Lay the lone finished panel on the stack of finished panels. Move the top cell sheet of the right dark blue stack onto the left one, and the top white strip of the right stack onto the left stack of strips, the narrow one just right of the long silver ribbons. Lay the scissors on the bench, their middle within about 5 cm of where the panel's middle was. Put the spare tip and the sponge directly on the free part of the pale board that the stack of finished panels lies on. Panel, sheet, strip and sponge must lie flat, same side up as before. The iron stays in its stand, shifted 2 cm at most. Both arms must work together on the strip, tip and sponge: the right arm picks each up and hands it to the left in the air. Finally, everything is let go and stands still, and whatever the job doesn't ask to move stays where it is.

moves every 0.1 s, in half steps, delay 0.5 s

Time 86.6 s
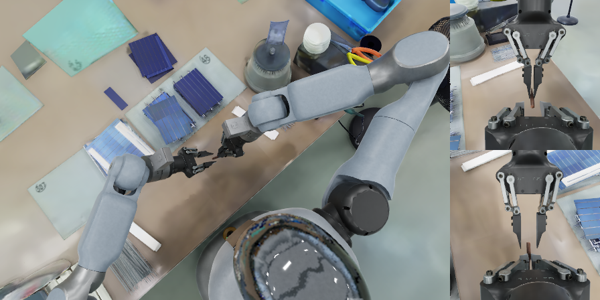C575 R501769317458589483463501593005e615667344 L499769317571563530539501408021e418722209

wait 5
R500500500500498500519
R500500500500498500519
R499500502500500500516
R498500503500502500505
hold
hold
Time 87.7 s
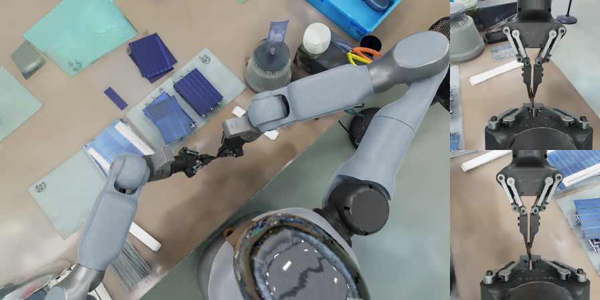C575 R501769317458589482462501593007e615667344 L499769317571563530538501408005e418721210

hold
R526488512500514497500
R552478524502530494500
R534480515502522497500
R524492511501516498523 L473498490500498500495
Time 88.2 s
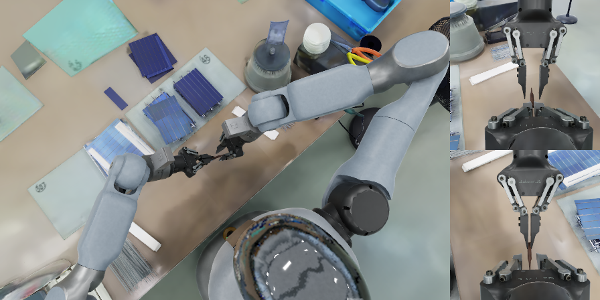C575 R501769317458589482463501593023e617666343 L499769317571563530539501408005e418721209

R528500519500522497523e522480481 L444494481500496500495
R533502522498524496516e523478480 L430494477500494500495
R526500525498524499505 L432498481501488498495
R528504526498526499500 L429504482501482498495
R529506522498526499500e522494481 L432508481501482498495
R528506523500524497500 L434506481501482498495
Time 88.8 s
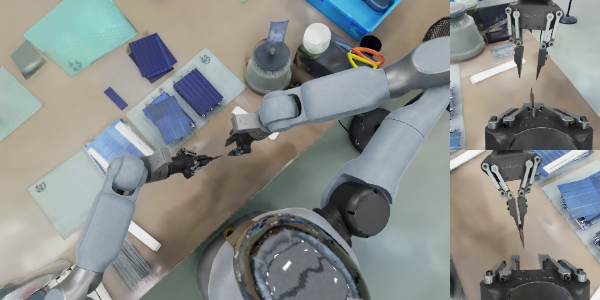C575 R511767323460591492485502599043e625663338 L492768315571563531540501408005e417720204

R528506523500524497500 L432508481501480498495
R528506523498526499500 L432508481501480498495
R528506523498526499500e519498482 L433508482501482498495
R528506523498524499500e514496485 L432506484501482498495e512496451
R526506525500524497500 L428508483501480498495e513498452
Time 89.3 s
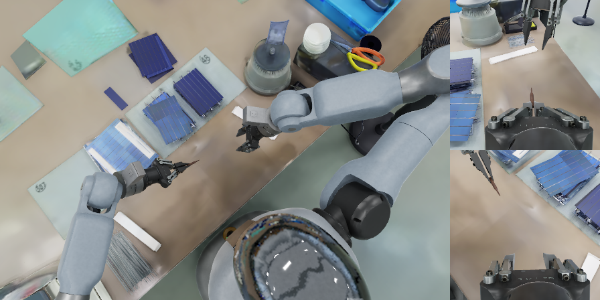C575 R517768330461592500506502600046e630661333 L476769311566562542552502415005e415716191

R526506525498526499500 L429510482502480497495
R528506523498526499500 L429510482501480498495
R525506524498524499500e483446502 L428510483501480498495
R525504526500524497500e470424510 L428508483501480498495
R534510525499524494500 L426512482501478498495
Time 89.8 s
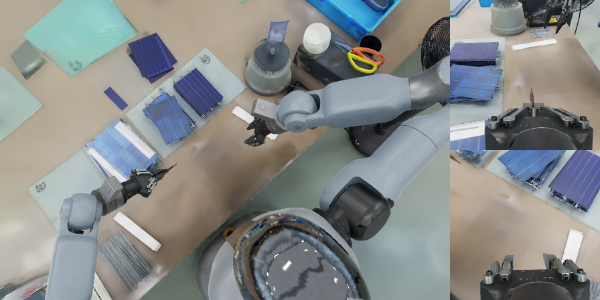C575 R526770338464593509531503595046e634660329 L456771306558560555567502426005e417713177

R532512521498526496500 L427510480501480498495
R529508524500526497500e479456502 L430510480501480498495
R528506523501524498500e475450504 L426508482501480498495e512498474
R534508521501524496500 L427510480501480498495e512500477
R532508517500526497500 L426510482501480498495
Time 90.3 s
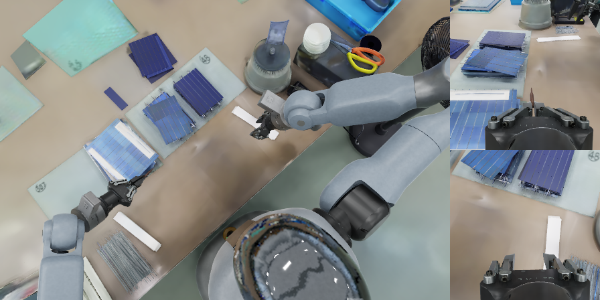C575 R532772343468594515549503587046e633654328 L440773303549558565578503438005e419710168

R527504520500526500500 L426512482501480498495
R527506518498524499500 L426510482501480498495
R528506519500526497500 L426510479501480498495
R527506518501526498500 L424508481500480500495
R525506514500526500500 L424510481500480500495
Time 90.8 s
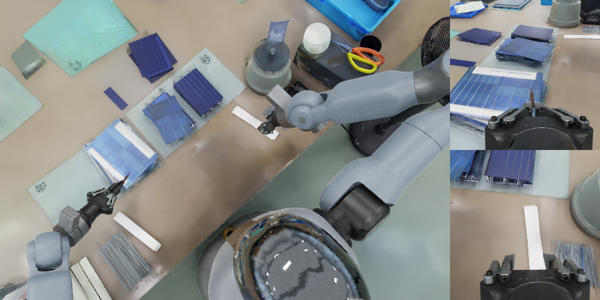C575 R540774349474594522570502572046e631648328 L420775298537556574589502454005e421707161

R525506514500526500500 L427510480501480498495
R525506514501526498500 L426510479501478498495e510508490
R526506512501524498500 L426510479501478498495e509512492
R526506512500526500500e501502498 L428514483501480498495
R529506512500530500500 L428520486501480498495
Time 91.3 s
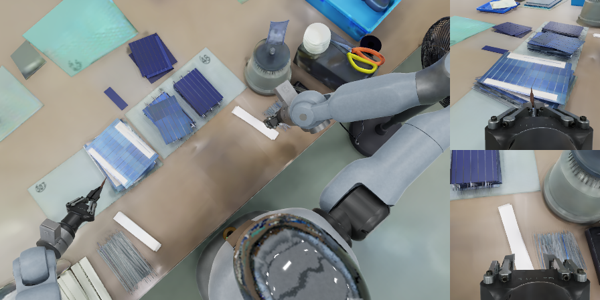C575 R546775354481594527583501556046e632649327 L403777294525555579595502468005e422705158

R526504509501524498500 L437516490501484498495
R525506506500526500500 L460534507501488498495
R530506507502532501500 L472550527501492498495
R524506505503524500500 L486544525
R525506504501524498500 L490540517
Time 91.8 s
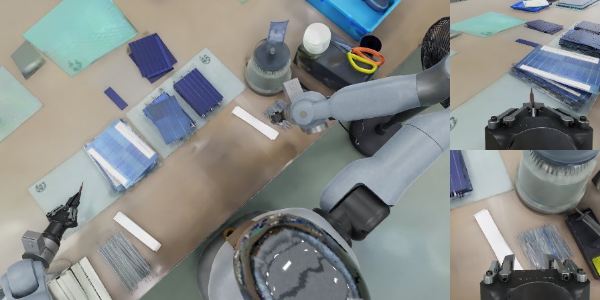C575 R553776358489594532594500535046e633650327 L385780290511554584599502486005e423708158

R530506503500532500500 L492544517
R534504505502538501500 L502532511
R534504505504538501500 L496508502
R533506502504538501500 L495502496500498500517e506508499
R533506500502538501500 L497502498500498500517e506508499
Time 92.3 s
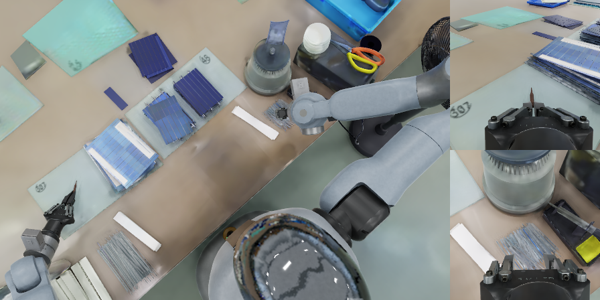C575 R560777360497593535599499512046e634653326 L379789294506553584600501492005e424715163

R534506501503538500500 L501504498498500499515
R534504505503538500500e514538495 L503504500498500499505
R532506501502538501500 L500478483
R532506504504536501500 L498456469
R519506502503522500500 L496460479
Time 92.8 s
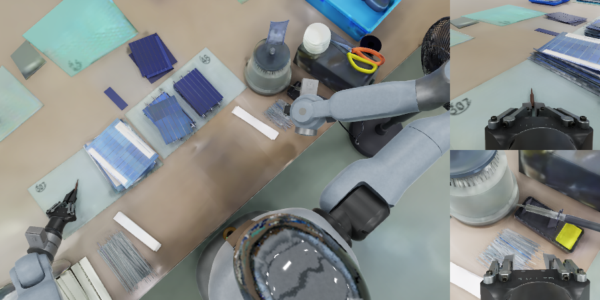C575 R570778362511592538597499474046e636660326 L379793295506553585600501493018e424717164

R514508501500518500500 L501464488
R519508502503522500500 L505466484
R520508503503522500500 L494460481
R513508500500514500500 L500470487
R512512504501512498500 L502486494
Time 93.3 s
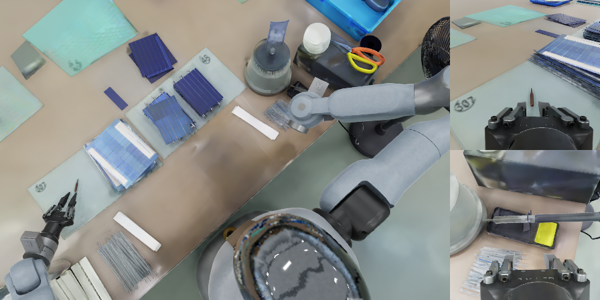C575 R578778363521591536586500449046e639667325 L378787291506554584600500493021e424713161

R512514504501514498500 L500494500
R510516500500514500500 L500496503
R508512503501510498500 L500496503
R506510502501508498500 L500496503
R503510502500508500500 L500496503
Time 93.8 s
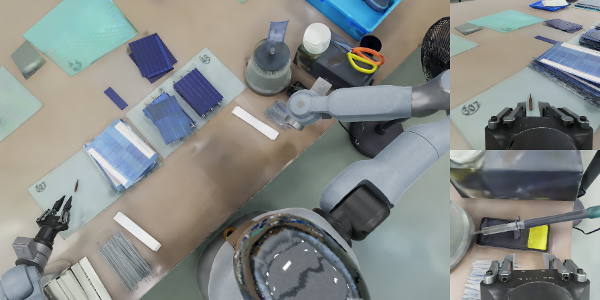C575 R582780365527589536579501438046e640673325 L378781287506554584600501493021e424709157

R506508502500508500500
R507510500500508500500e497514500
R506508499
R501506498
R500502497
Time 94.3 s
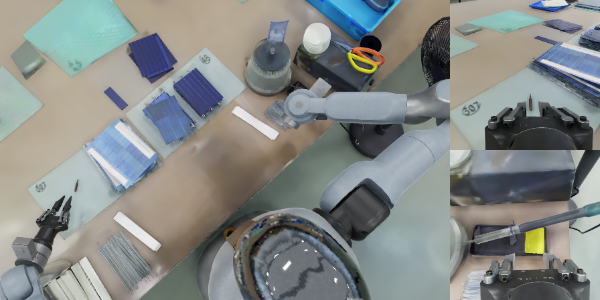C575 R584782366531589534572501431046e641683323 L378781288506553584600500493021e424708157

R498502496
R499502494
R498502496
R500502497
hold
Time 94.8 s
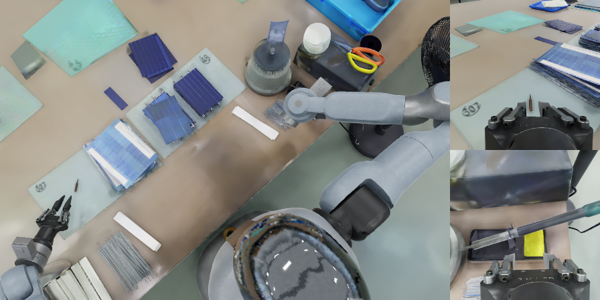C575 R585783367532588534571501429046e641685323 L378781288506553584600501493021e424708157

hold
R507512498500502500500
R512520497
R515520496
R516514499
R510508503
R508508503
R506510505
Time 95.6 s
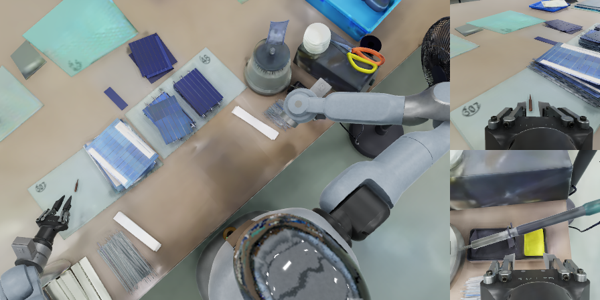C575 R586786366532589533570501429046e641685323 L378781288506553584600501493021e424708157

R506514505
R508514506
R505510504
R504504501
hold
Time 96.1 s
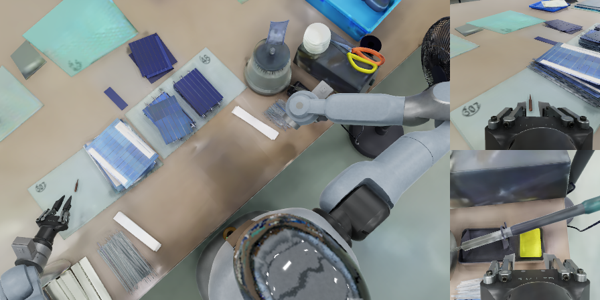C575 R587788366532589533570501428046e642685322 L378781288506553584600501493021e424708157

hold
hold
hold
hold
hold
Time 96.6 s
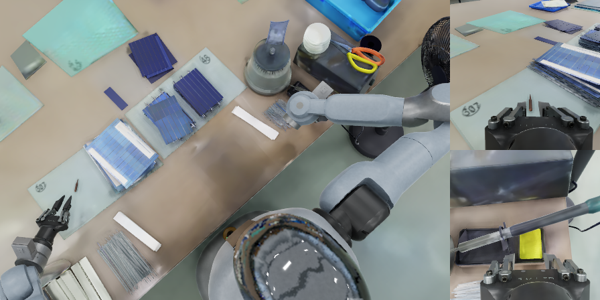C575 R588790367533589533570501428046e642686322 L378781288506553584600501493021e424708157

hold
R499502502
R499504502
R498504499500502500481
R498502499500500500481
R498502499500500500487
R498502499500500500491
R498502499500500500491
R498502499500500500491
hold
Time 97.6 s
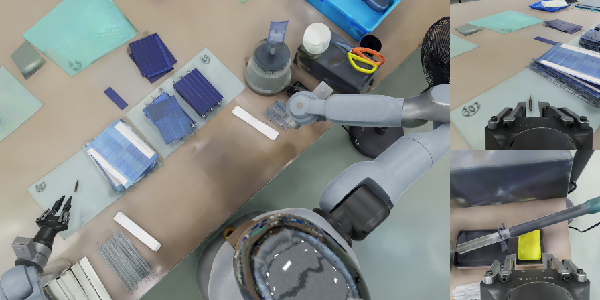C575 R589791367533588533569501428037e642687322 L378781288506553584600501493021e424708157

hold
hold
hold
R498480496 L522484497
R496458495 L544468495
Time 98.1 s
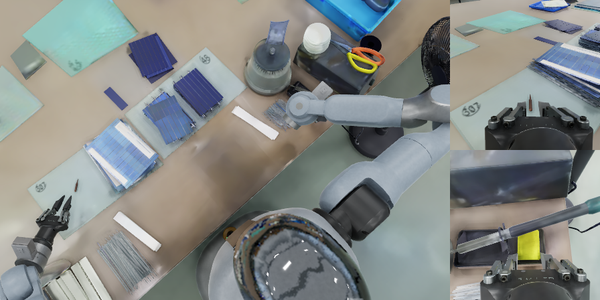C575 R589791367533588533569501428037e642686322 L378781288506553584600501493021e424707156

R475454484503492500490 L552464497
R454468468503486500490 L550470500
R446482455499486502490 L541476498
R447484468500478503490 L544474501500506500500
R448480483503470500490 L553474502499508502500
R450484490504464498490 L557476508499510502537
R451486496506464499490 L560480510499514502537
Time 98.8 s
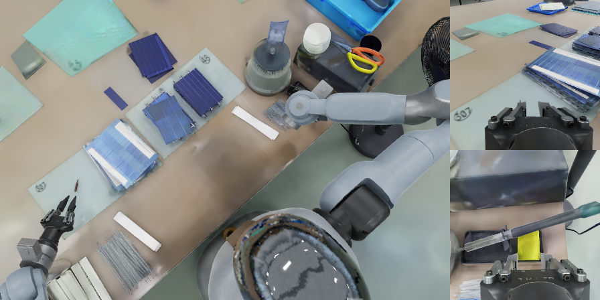C575 R585784363533588535572501431037e641683323 L387775287506553584600500493021e425701152

R452490494503464500490 L558484513498516503527
R452490497503462500490 L552486517498518503509
R454490498503462500490 L554488521498520503500
R457492498503462500490 L553492522498520503500
R458490499506462499490 L553490522498522503500e500538517
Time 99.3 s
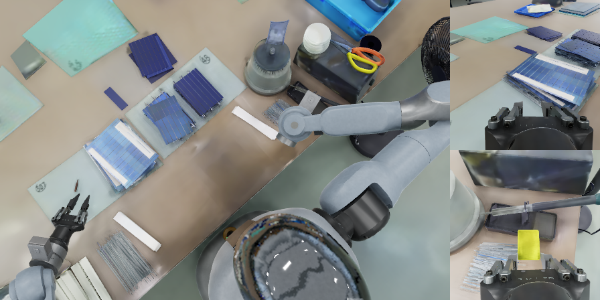C575 R571781358521587545589502455037e640687324 L401769288512555583599502484053e425696150

R460490497504464498490 L552492521498522503500e498540519
R460492493503464500490 L550492523498520503500
R461490496504464501490 L550492523496520505500
R462490491506462499490 L552490524498522503500
R460490490506462499490 L553490522498522503500
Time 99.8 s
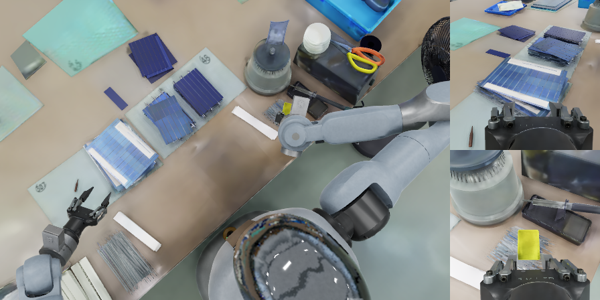C575 R559779358505586551599503485037e640686324 L414768292525558578595503467057e424699152

R462492487504464498490 L550492523498520503500
R462492487503464500490 L550492523498522503500
R462492484504464501490 L552492521498522503500
R463490482506464502490 L549492522499520504500
R462492477504462501490 L550494523496520505500
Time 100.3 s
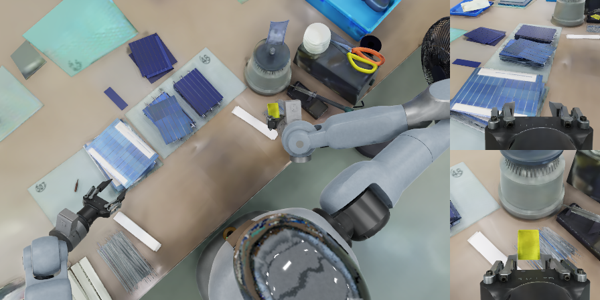C575 R546777356485584552597504522037e640681324 L429767297538562569585505448057e423708160

R464492478504462501490 L553494522496522505500e493530550
R462494477504464501490 L550490523498522503500e494528551
R464494475504464501490 L549492522498520503500
R462492474505464504490 L548492523498520503500
R465492476505464504490 L550494523498522503500
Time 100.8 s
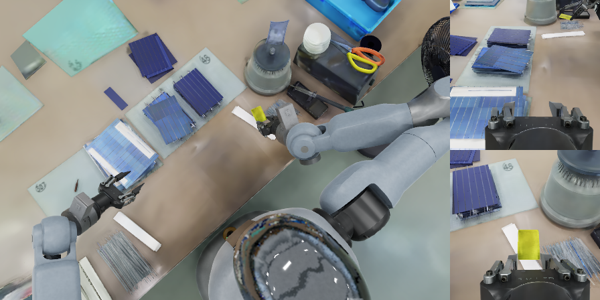C575 R535775351466582547584504554037e641675324 L443766302549566558573505432057e420715170

R468496473503466502490 L549494522498522503500
R466494472505466504490 L547494520496520505500
R464492471505464504490 L546496522496520505500
R464492471505464504490 L550494523498522503500
R463492472506464505490 L549496522498522503500e486482565
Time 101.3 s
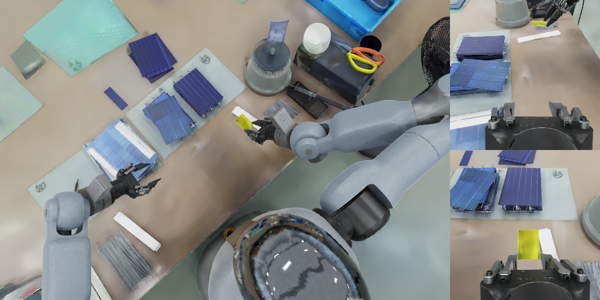C575 R524773343450579536564505577037e640671324 L456765307557568547560505420057e419719183

R461492468505464504490 L547496520496522505500e485474564
R461494468504466505490 L546494522496520505500
R458490473505466506490 L548494523496520505500
R477494488505480504490 L525498514498512503500
R478492493505484504490 L520498513499510502500e489470534
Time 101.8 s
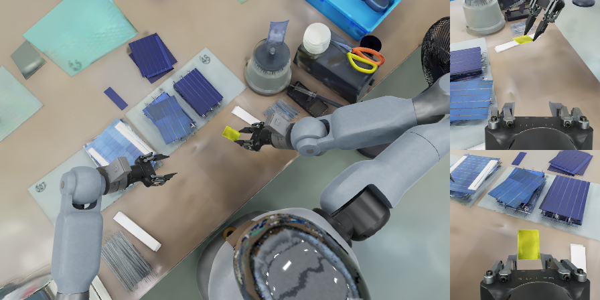C575 R514772332437576517531505595037e640672324 L471764312563571531541504409057e417720200

R475492484505478504490 L523500512498512503500e487462540
R474492485502480504490 L526496515499514504500
R484494498503490502490 L514496508499508502500
R486496499503490502490 L510500507499506502500
R485496494503488502490 L511500508e490468523
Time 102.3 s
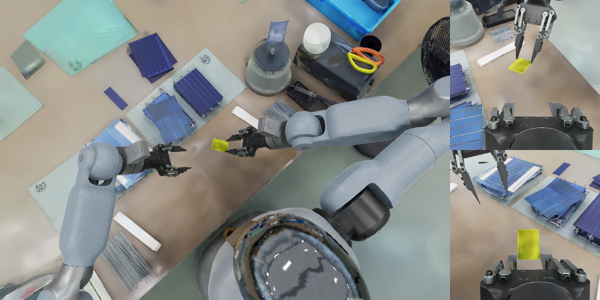C575 R506771325432573502507503600037e640680324 L481764315565574520527502404057e416717213

R486494499503490502490 L516498509499506502500e489460524
R488494499503492502490 L504500505499506504500
R490496500503494502490 L505498506500506503500
R491496498502494501490 L506500505
R491498498502494501490 L508498506500504500500e495474516
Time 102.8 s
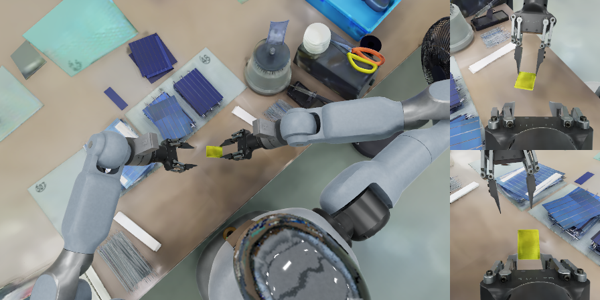C575 R502770321431572494494503600037e640686324 L486763317565575514520501402057e415712220

R490498500503494502490 L508498506e494468518
R493498502 L500498507
R496498505
R499498504
R499500504
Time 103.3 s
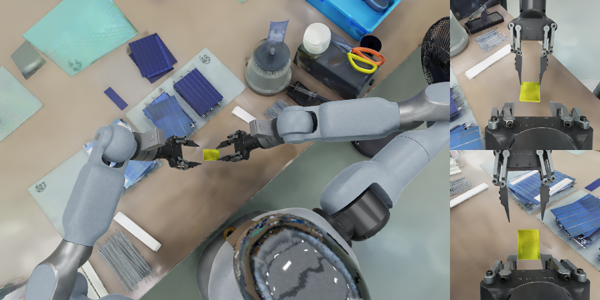C575 R500769319430571490488502599037e639689324 L489763318565575511516501401057e414708224

R499500504
R499500504
R499500504
R500500503
hold
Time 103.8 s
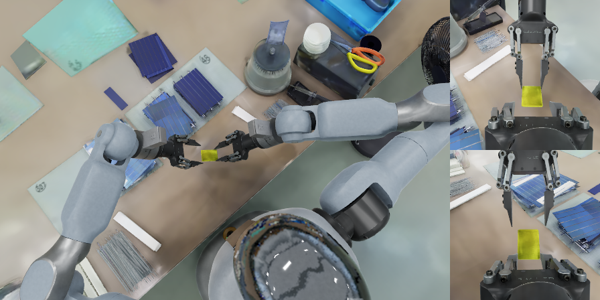C575 R499769319430570489486502599037e639691324 L489763319565575511516501401057e414705225

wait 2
L507508500
L512516501
L514518498
L511516498e500492507
L508514499e498486509
L506510499
L506508499
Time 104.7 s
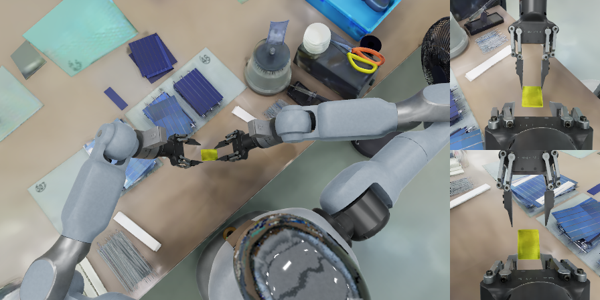C575 R499769319430571490487501599037e639691324 L490764319565575511516501401057e414704226

L507508500
L508510499
L505510496499502502470
L502506497499502502470e499494504
L501502498498500499478
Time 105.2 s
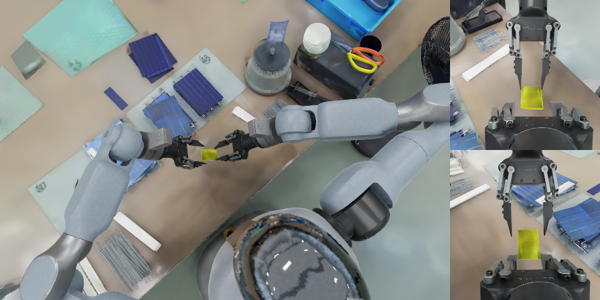C575 R499769319430571490487501599037e639690324 L492767319565575511516501401057e414704227

L498500499498500499491
L498500499500500500491
L500500500500500500491
hold
hold
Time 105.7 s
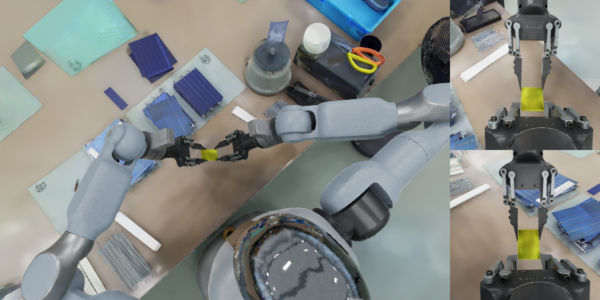C575 R499769319430570490487501599037e639690324 L493768319565576511515501401037e414704228

hold
hold
R500500500500498500520
R500500500500498500520
R500500503500500500515
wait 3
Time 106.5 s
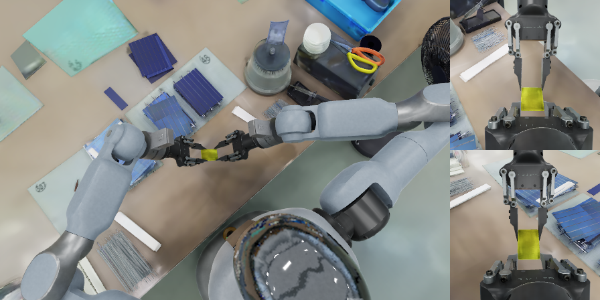C575 R499769319430571489486501599040e639690324 L493768319565576510515501401037e414704228

hold
R525484506500500500486
R549470514500502500486
R564468515501502498490
R562480521500504497500 L470498493500498500490
R564492531500506497500 L442496487500496500490
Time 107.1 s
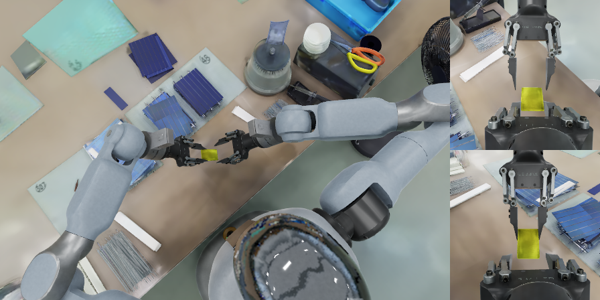C575 R499769319430571489486501599055e639685324 L493768319565576510515501401037e414704227

R564496538500506497500 L425494486501494498490
R544502525501504496500 L456492495
R541500528500506497500 L457500488503488500490
R549492534500508500500 L448502476504482498490e485490434
R562494547501508498500 L432508467504480495490e486492419
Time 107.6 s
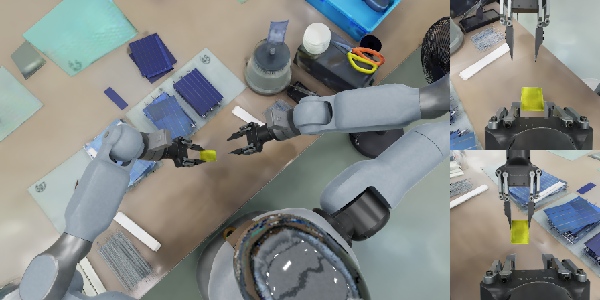C575 R512762325429570492489501599042e639659322 L487768318564576511516501401037e413703224

R540498527 L466506479502490497490
R540498530500506497500 L466506479501488496490
R549492534500508500500 L454502475504482495490
R562494547501510498500 L431510468502478497490
R541498528500506497500 L466504479502488497490
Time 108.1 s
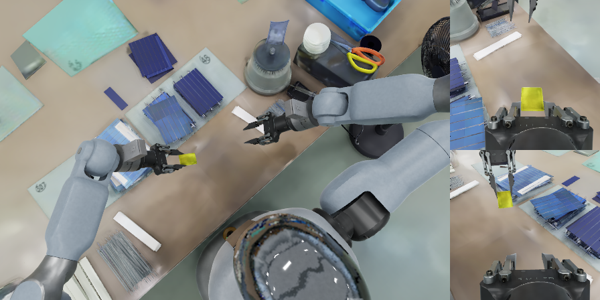C575 R525760334429570495494501600042e636642318 L472768314564574521528503404037e410701211

R540496530501506498500 L466504482502488497490
R551492536500506500500 L454504475504484495490
R565494546500508500500 L434508468504478495490
R540496533500506500500 L463504480502488497490e510508457
R542498531500508497500 L463504480501488498490e510510460
